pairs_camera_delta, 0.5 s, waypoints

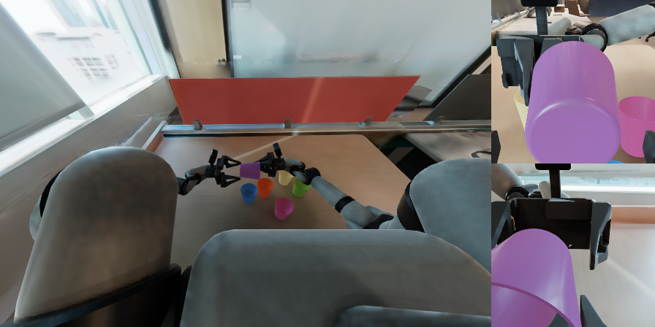R 38 6 616, -100 3 -4, -5 -73 68, 5. L -32 31 594, 100 -3 -3, 0 72 -69, 84. Base. Camera 628, 0 -69 -72

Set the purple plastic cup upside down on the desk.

R: position x=-12 y=+2 z=+1 rotation rx=-0.2 ry=-0.1 rz=+0.1 grip=-5 | L: position x=+10 y=+0 z=+1 grip=-18 | base forward=+0 left=+0 turn_left=+0.0
